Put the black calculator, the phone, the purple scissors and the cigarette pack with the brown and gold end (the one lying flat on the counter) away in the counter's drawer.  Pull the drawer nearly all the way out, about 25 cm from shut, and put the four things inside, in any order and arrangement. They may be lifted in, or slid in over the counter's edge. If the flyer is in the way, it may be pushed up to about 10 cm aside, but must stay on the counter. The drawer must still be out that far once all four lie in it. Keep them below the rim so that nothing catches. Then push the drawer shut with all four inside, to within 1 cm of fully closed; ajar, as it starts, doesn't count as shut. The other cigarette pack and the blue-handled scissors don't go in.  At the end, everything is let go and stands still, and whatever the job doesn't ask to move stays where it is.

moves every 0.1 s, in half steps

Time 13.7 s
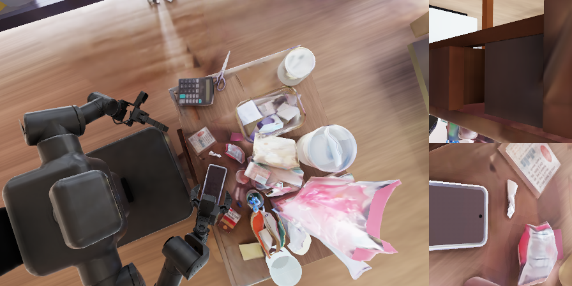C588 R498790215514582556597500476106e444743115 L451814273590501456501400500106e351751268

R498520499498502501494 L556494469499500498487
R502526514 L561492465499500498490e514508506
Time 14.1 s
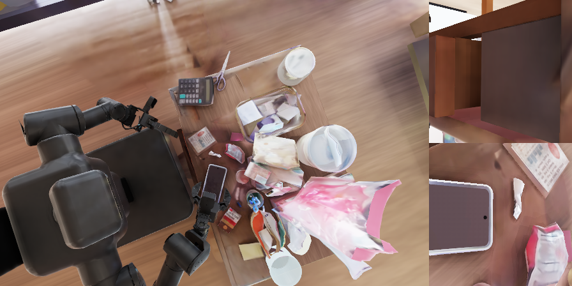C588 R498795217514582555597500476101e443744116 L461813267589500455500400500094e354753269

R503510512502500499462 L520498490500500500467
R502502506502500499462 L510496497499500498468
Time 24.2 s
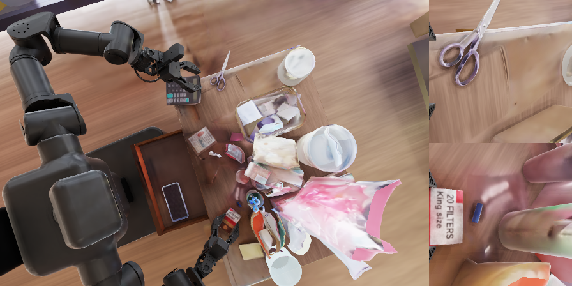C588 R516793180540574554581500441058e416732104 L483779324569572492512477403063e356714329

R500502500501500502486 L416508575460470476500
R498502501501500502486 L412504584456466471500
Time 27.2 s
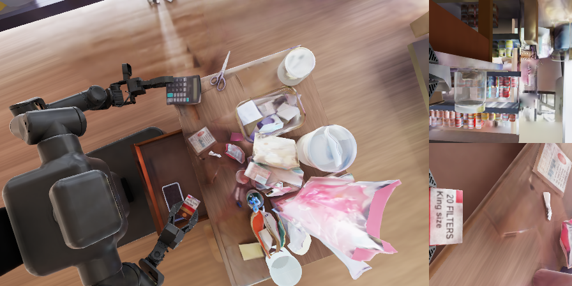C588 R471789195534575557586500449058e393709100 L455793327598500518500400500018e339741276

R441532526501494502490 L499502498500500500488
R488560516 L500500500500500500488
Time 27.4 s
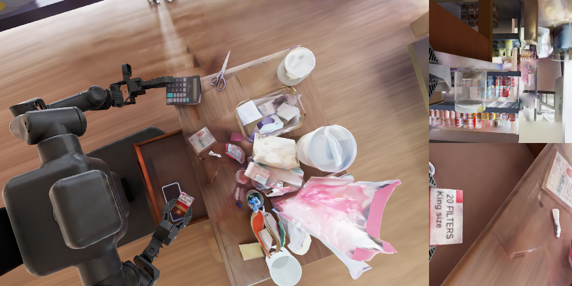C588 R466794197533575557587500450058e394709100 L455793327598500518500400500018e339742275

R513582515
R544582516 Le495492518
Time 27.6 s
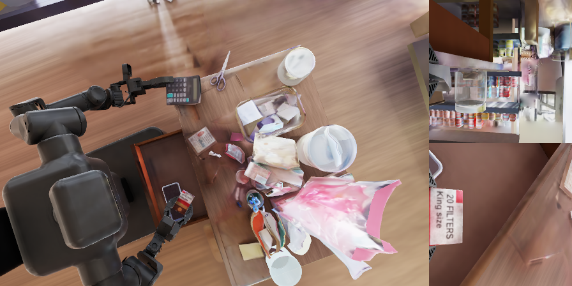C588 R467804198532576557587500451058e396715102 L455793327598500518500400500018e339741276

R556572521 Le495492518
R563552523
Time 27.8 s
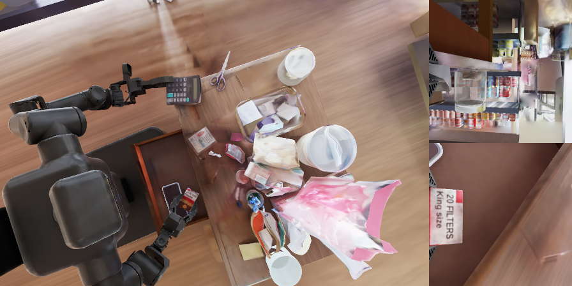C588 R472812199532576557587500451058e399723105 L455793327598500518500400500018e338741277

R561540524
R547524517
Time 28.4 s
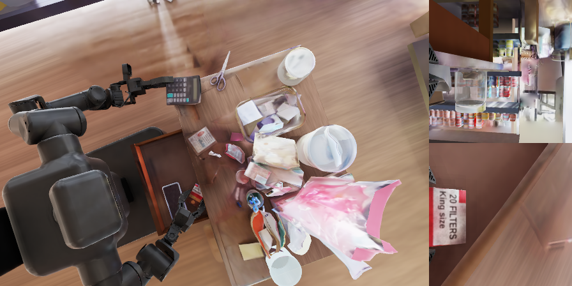C588 R479818202532575558587501451067e404730108 L455793327598500518500400500018e338741278

R509494502
R506494500
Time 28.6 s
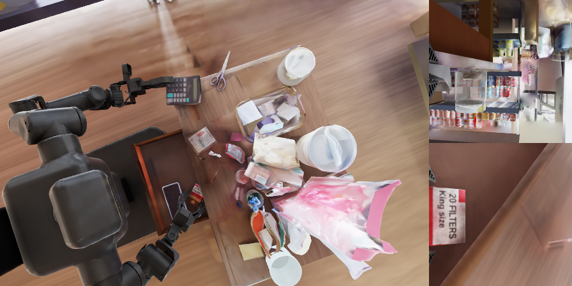C588 R479818202532575558587501451068e404730108 L455793327598500518500400500018e338741278

R506494500
R504496501
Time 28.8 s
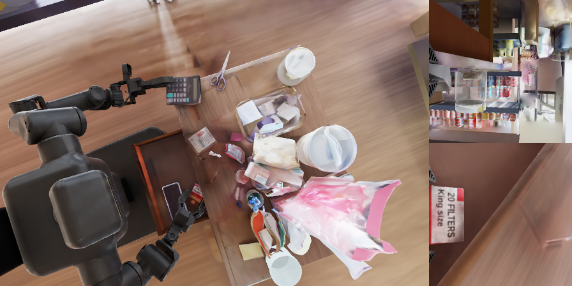C588 R479817202533574558587500451068e404730108 L455793327598500518500400500018e338741278

hold
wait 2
R494482487 L499480504
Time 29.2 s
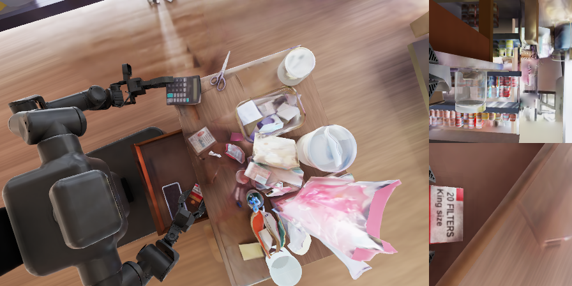C588 R479816202533574558587500451068e404730108 L455793327598500518500400500018e338740278

R486468475 L497458509
R468446470 L496430507502504499490
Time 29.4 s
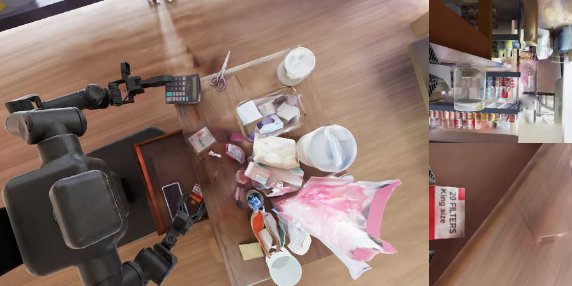C588 R478812200534574558587500450068e401725105 L455789328598501518501400501018e335738278

R455430467 L498416501504508501490
R440426480502498501494 L507436458507522504490
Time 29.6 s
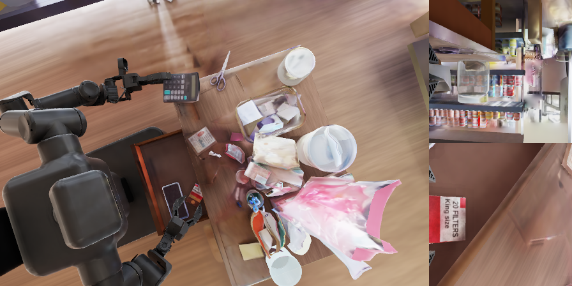C588 R473804197534573559587500451068e398718102 L455781327599502513502400499018e332734279

R431428491504496499494 L511462417508536506490
R443452483510492497475 L516486385509548510490
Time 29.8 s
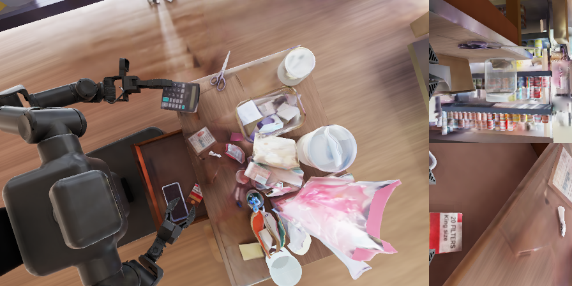C588 R468797197534571562588500452062e394709100 L456779316600505499505400495018e330730284

R458476471515488495478 L518496370510554514490
R467500453517486495462 L520498363510556514490
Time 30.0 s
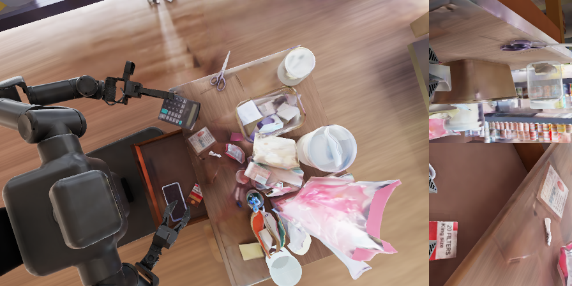C588 R464794194533565569590501457043e394702097 L458780303597511479509401490018e330727289

R469506451517486495472 L520496361510556512490e516496547
R463510446517486493467 L520494361510556512490e529506548
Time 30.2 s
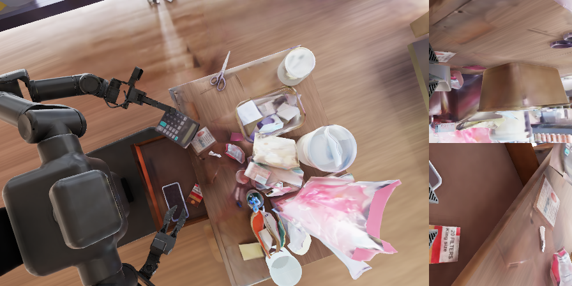C588 R461793190531558575592501462022e394698096 L459781288590518460513402484018e332726295

R453510447517486493479 L523490366512556511490
R419518445513490496483 L525490364511556509490
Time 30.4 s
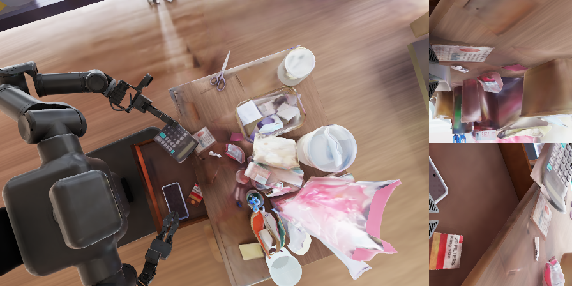C588 R456793185529552581594500467004e394697095 L461781274579525444514404477018e336727302

R392520446510492497492 L522490362511556509490
R372524448508494500500 L522496369509554510490
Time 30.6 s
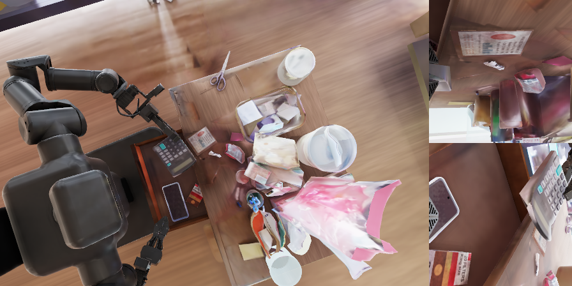C588 R444795180527548584595499470000e392696097 L463781259565531430514405470018e344730309

R371524450508494500500 L522500375511552509490e606556540
R392542467506496500500 L517528409514538511490e589556513
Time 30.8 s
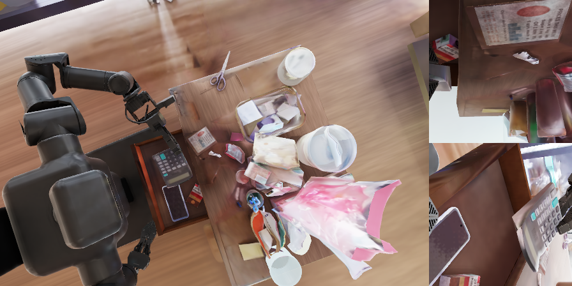C588 R431797176525545586596500472000e389698099 L464784248550538422513408463018e354735312

R420558484504498501500 L519546442515524508490
R464586513 L511566474515512508490
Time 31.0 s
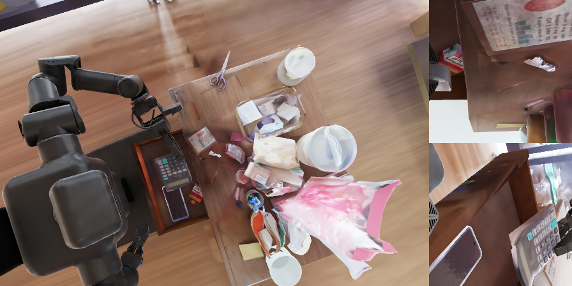C588 R423804175524545586596501473000e388705102 L465790243543544421513411457018e360739312

R493612531 L507568490512504507490
R513588536 L504566499512500507490
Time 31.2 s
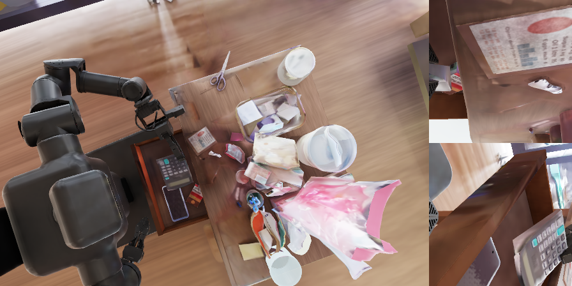C588 R423815178524545586596501473000e389714106 L465798243541550423515414452018e362741311

R512562528 L503556497510500505490
R506530515 L506540498
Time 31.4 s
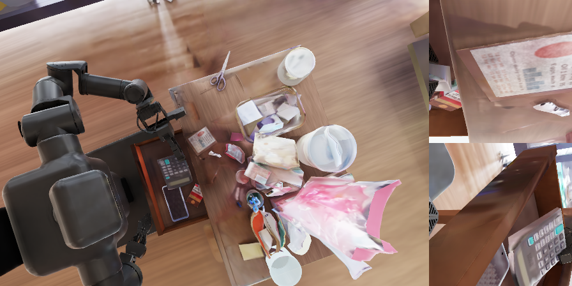C588 R424819179524544586596501473000e390719109 L464803242540553425517415449018e363742310

R504510507 L508526500
L506512500499500498514
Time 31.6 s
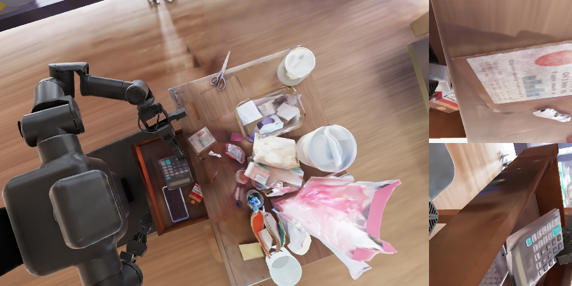C588 R424820180524544586596500473000e391721109 L465805242540552424517415450018e364743309

L503508503502500499508
L502508506507500502508
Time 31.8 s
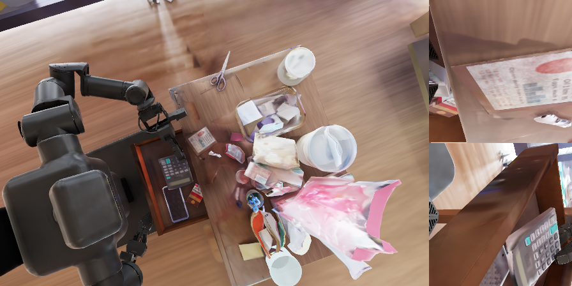C588 R424820180524544586596500473000e391721109 L465807242539554425517416449025e364744309

L502506508511500503500
L501512510523500508510
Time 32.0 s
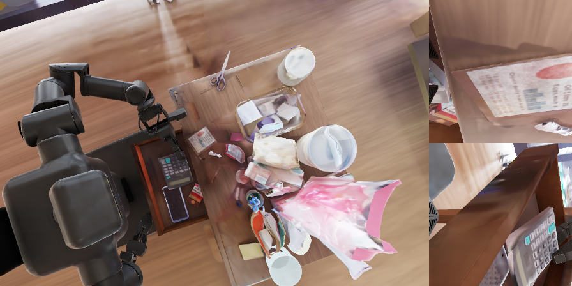C588 R424820180524544586596501473000e391721109 L464809243538559429520420443028e364744309

L501522516534500511509
L501520516538500510515
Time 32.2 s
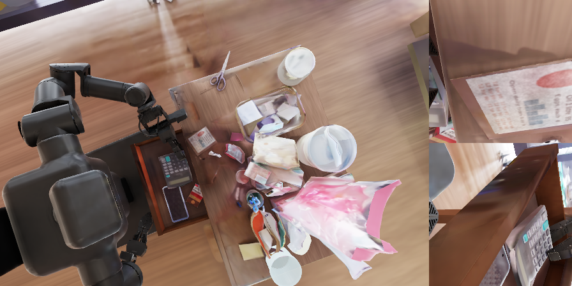C588 R424820180524544586596501473000e391721109 L464812246535571439524430432035e365744309

L502518514536500510511
L504510507524502505510
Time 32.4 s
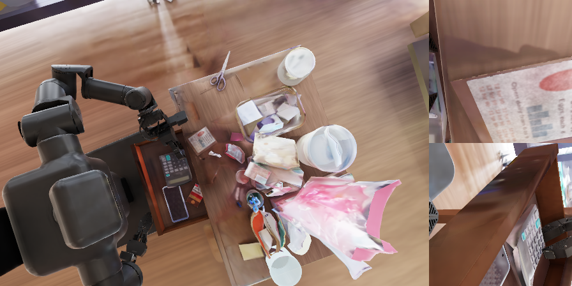C588 R424820180524544586596501473000e391721109 L463815247531579448526440424043e366745308

L507502502515502502505e508514485
L505500503508500500500e502510487
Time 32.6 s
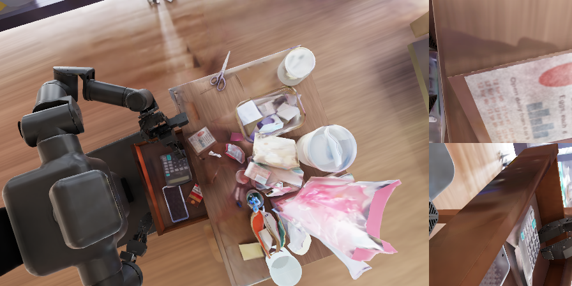C588 R424820180524544586596501473000e391721109 L463815248530582452526444421046e366746307

L506494498
L504496501
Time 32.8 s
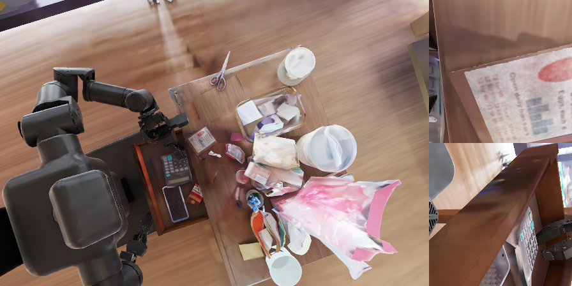C588 R424820180524544586596501473000e391721109 L463815248531582452526444421046e366746306

L504496501
L504496501
L504496501
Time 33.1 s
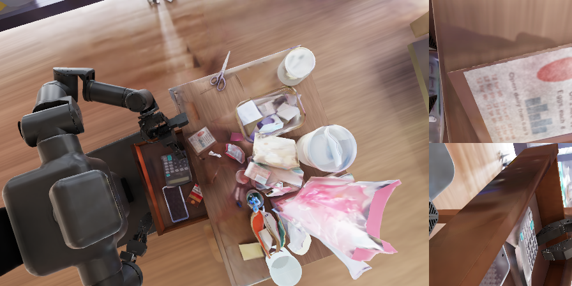C588 R424820180524544586596501473000e391721109 L463815248531582452526444421046e366746306

L504498499
hold
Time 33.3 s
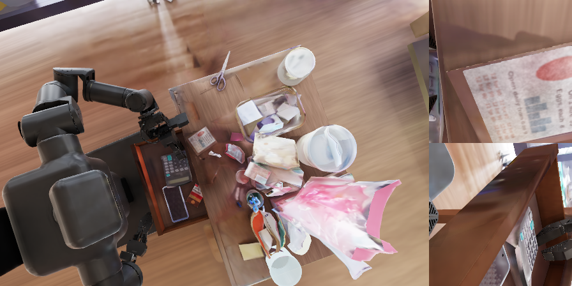C588 R424820180524544586596501473000e391721109 L464815248531582452526444421046e366746306

hold
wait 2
L496488507
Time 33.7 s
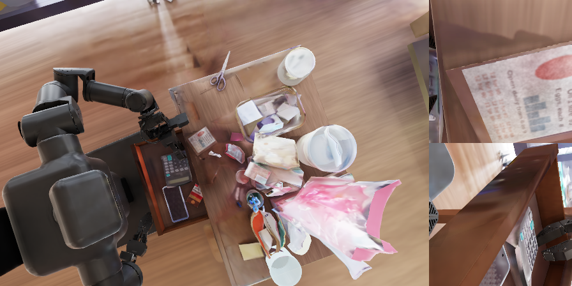C588 R424820180524544586596501473000e391721109 L464814248531582452526444421046e366746306

L492476515
L485450525
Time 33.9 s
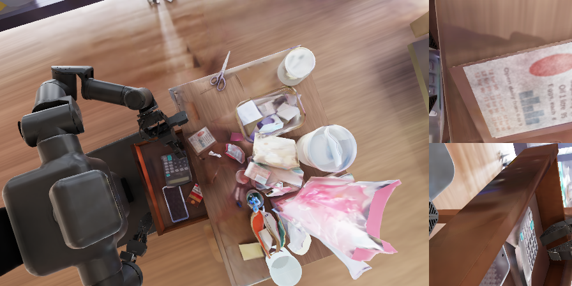C588 R424820180524544586596501473000e391721109 L463810249531582452526444422046e365744308

L481426527
L487412533502498501500
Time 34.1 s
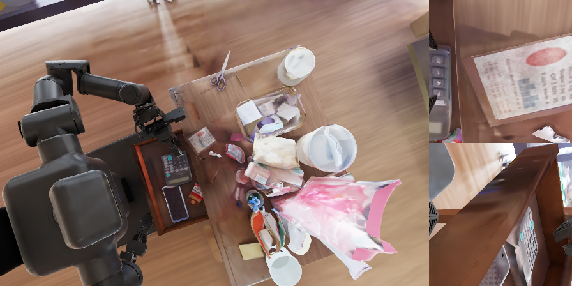C588 R424820180524544586596501473000e391721109 L461802252531582451527444422046e363741312

L492410538505494503500
L517432566514478506500
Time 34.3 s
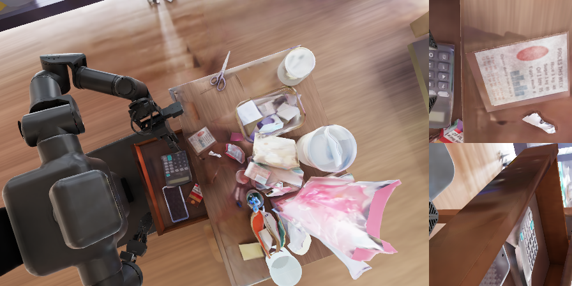C588 R424820180524544586596501473000e391721109 L461793257531584455531446422046e362738315

L541454588524466510500
L555466603527456513500
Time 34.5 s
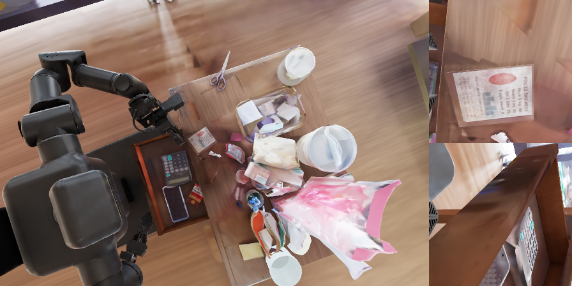C588 R424820180524544586596501473000e391721109 L466789268533589469545456423046e364737316

L565468608529452514500
L569474607529452514500
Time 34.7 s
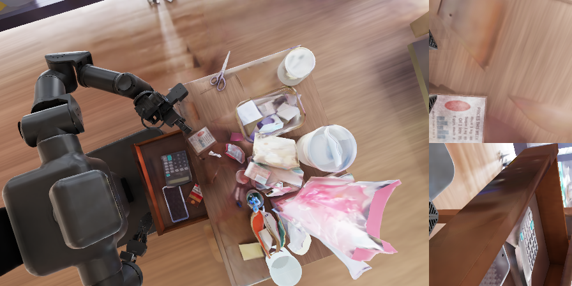C588 R424820180524544586596501473000e391721109 L472787280531594485562468428046e370740316

L571474606527456513500
L571482608524460512500e589466555
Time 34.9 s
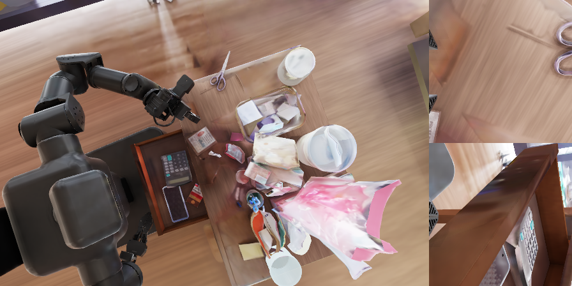C588 R424820180524544586596501473000e391721109 L479785291528596499574478437046e378740318

L572488610522462510500e592422587
L565498616522468510500
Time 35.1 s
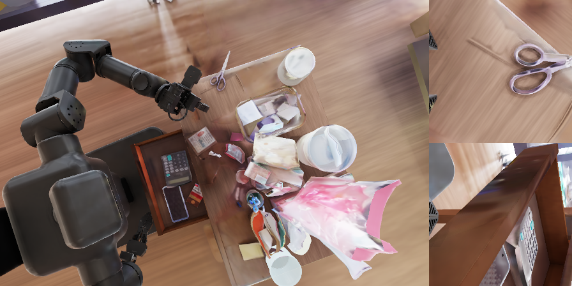C588 R424820180524544586596501473000e391721109 L487784302524597509583485446046e387733326

L567504616520474511500
L566512618515476510500e575462520
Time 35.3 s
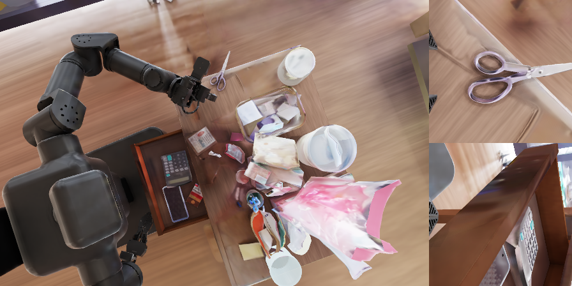C588 R424820180524544586596501473000e391721109 L493785314519597517588491453046e396729329

L568512624514478506500
L568516618512480507500
